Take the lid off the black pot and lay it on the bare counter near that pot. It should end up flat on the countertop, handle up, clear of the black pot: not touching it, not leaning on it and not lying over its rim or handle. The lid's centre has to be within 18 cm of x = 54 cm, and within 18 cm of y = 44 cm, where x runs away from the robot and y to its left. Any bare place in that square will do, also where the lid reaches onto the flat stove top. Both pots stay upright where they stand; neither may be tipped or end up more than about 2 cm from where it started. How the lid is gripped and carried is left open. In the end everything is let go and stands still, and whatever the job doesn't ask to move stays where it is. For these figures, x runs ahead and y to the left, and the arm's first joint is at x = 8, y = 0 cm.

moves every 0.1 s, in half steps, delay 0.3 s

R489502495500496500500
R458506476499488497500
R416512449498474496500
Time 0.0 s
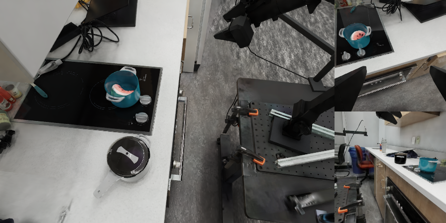C559 R538591371432566532541498591086

R380522417498462496500
R363534384499454494500
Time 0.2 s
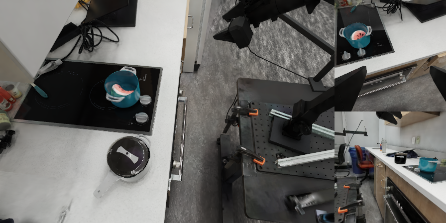C559 R535592369432567530538497593086

R355546351498450492500
R363558325498448492500
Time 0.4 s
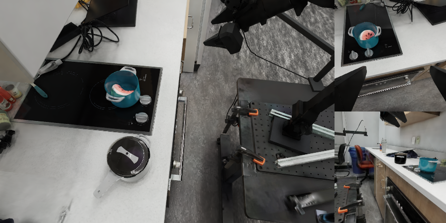C559 R524594362430568520526498597086

R379568309500448493500
R405572302500450493500
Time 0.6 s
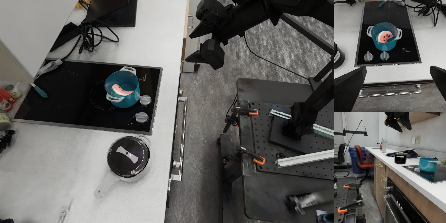C559 R509599348429570508509498600086

R434568321499458494500
R460556358499468497500
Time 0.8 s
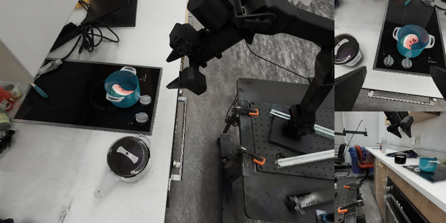C559 R496607329432573494490499600086

R479534413501480498500
R494512465501492498500
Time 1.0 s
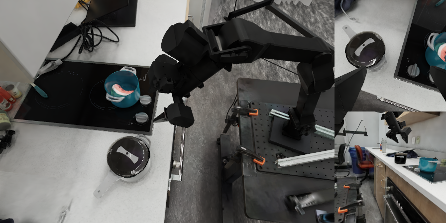C559 R489614309436575484475499597086

R499500494
hold
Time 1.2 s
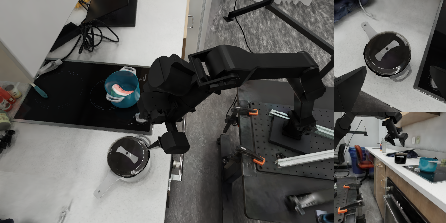C559 R487619299438575479467499594086

hold
hold
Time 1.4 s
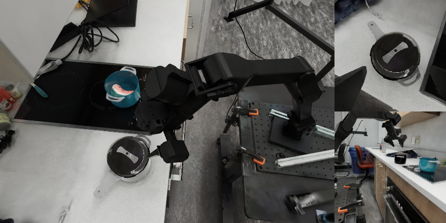C559 R487619299438575478466499594086

hold
R491502499493510503460
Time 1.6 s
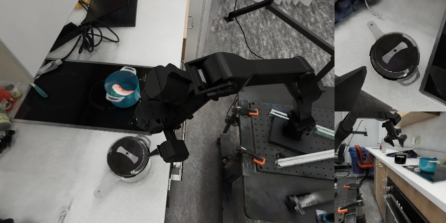C559 R487619299438575478466499594086

R482508498490522505460
R478510498487530506460
R481508497484534506478
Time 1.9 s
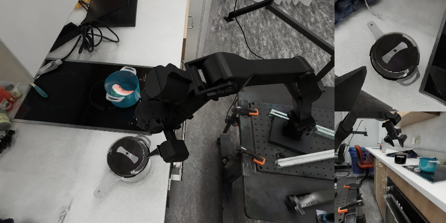C559 R486619299437575478467500594072

R482508498484534506500
R485510498484536506500
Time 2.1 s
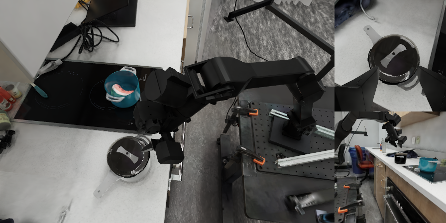C559 R484621298434573482478504597029

R485510498484536506500
R485510498484534506500
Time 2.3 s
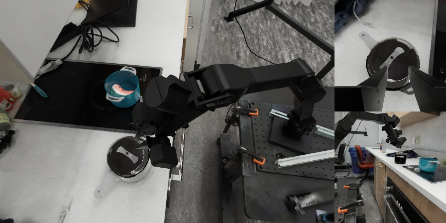C559 R482622298430570487490509599029

R485508498484534506500
R485512498484534506500
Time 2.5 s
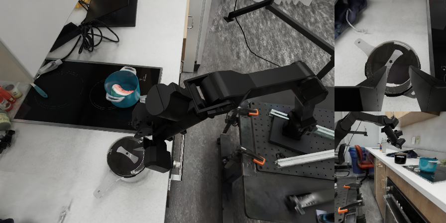C559 R480623298427568493502513599029

R487514499487532506500
R488512497487528506500
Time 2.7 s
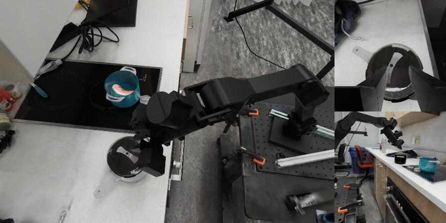C559 R479623297425566498513518597029

R488510497490522505500
R488510497491520504500
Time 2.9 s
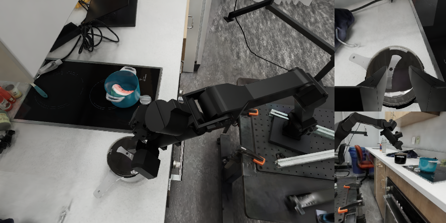C559 R477625297423564504524523594029

R486516496494512501500
R485520490497506501500
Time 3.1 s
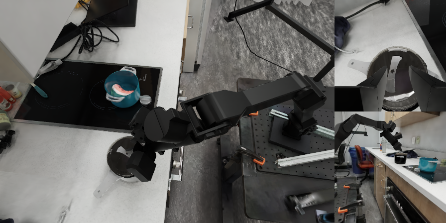C559 R476626297423563508531527591029

R488518492
R492512495
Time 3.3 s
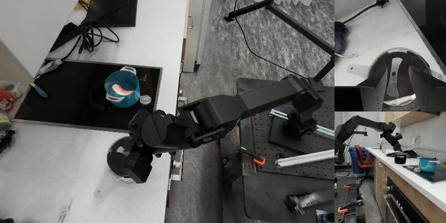C559 R475627297423562511536529589029

R496510495
R497508498500500500471
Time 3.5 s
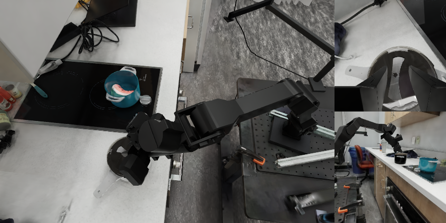C559 R474630296423563511536529589029

R500506500500500500471
R500502500500500500486
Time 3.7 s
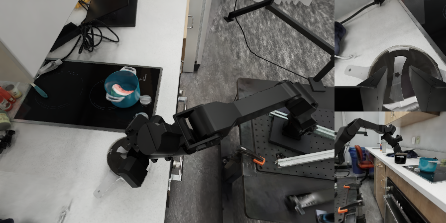C559 R473630295423562511536529589029

R500504500500500500491
R500502500500500500491
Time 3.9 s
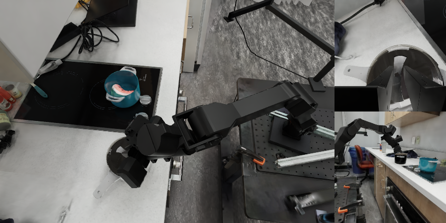C559 R473630295422562511536529589009

R500504500501500498491
R500492500
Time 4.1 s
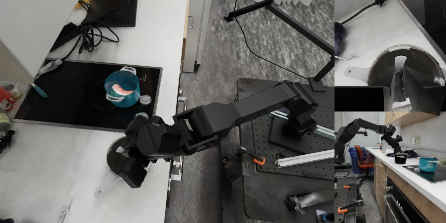C559 R473630295422562511536529589009

R500480500
R503474499
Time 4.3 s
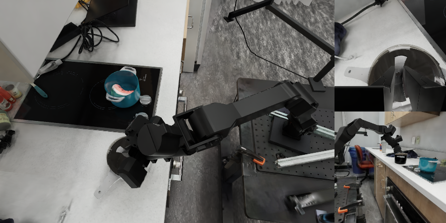C559 R473630295422562511536529589009

R507468497
R509470496
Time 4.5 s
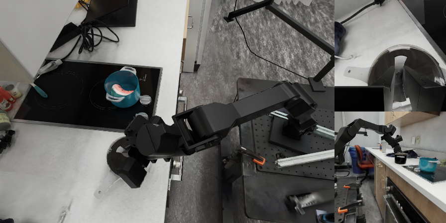C559 R473630295423563511536528589009

R506480499
R509482496
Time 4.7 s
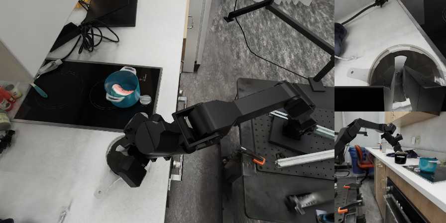C559 R473626295423563511536529589009

R515482491
R515482491
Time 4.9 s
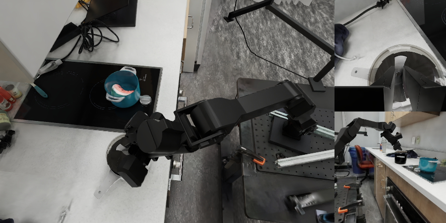C559 R474624294423563511536529589009

R510488495
R504492498
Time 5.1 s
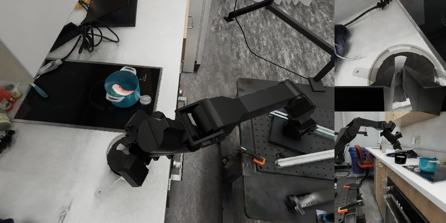C559 R476623294423563511536528589009

hold
R498494499
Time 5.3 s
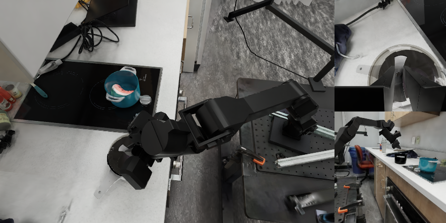C559 R477622293423563511536528589009

hold
hold
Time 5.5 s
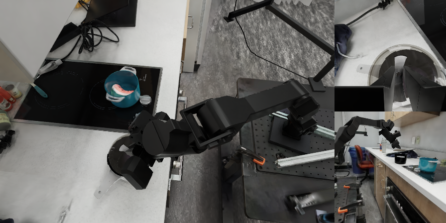C559 R477621293423563511536528589009

hold
R508508462500494500491
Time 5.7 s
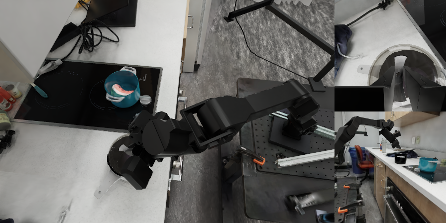C559 R477621293423563511536528589009

R525524383500482500491
R546536316500470500491
R546534338500472500492
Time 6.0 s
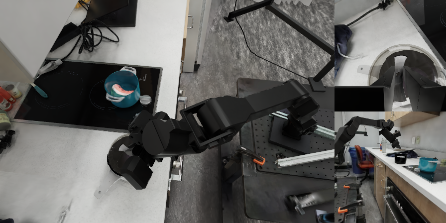C559 R477621292423562511535529589009

R524514425499486502492
R502500489
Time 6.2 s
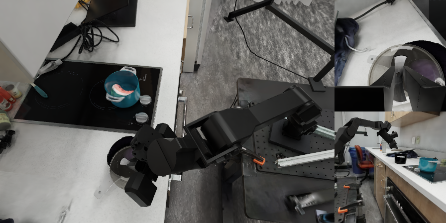C559 R481626273422563503526528592009

R496500507
R499496502
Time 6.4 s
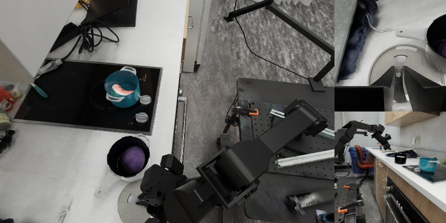C559 R485628263422563497519529594009

hold
hold
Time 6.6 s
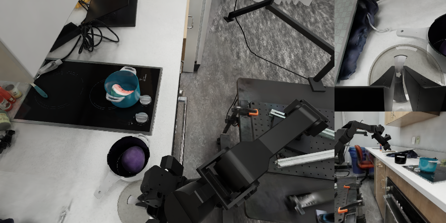C559 R484628264422562498520529594009

hold
R497510498499500497492
R495522497
R493528493499500497492
R492532495499500494492
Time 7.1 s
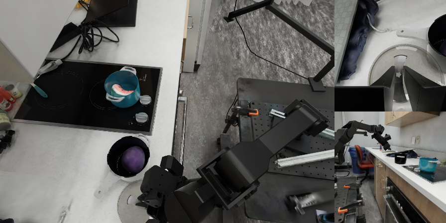C559 R484628264422562498520529594009

R492530495
R492528495498500496492
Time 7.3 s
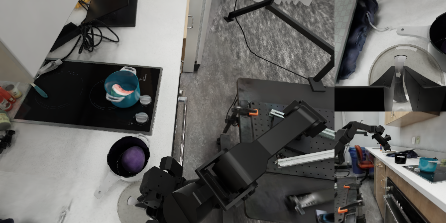C559 R484631263422563498521529594009

R494528494500500496492
R493530496
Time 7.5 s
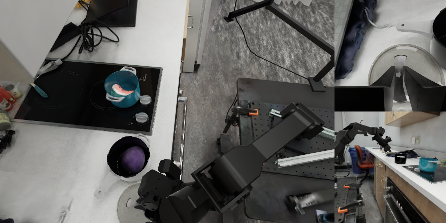C559 R483633263424564497521529593009

R494530494500500496492
R495532497499500494492
